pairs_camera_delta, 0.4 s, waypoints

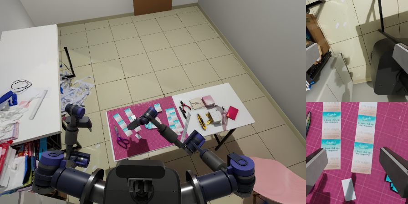R -146 160 1409, -31 15 94, 80 -50 34, 61. L -516 211 1367, -2 56 83, 100 1 1, 90. Camera 1381, 0 -55 -83

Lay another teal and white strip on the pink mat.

done
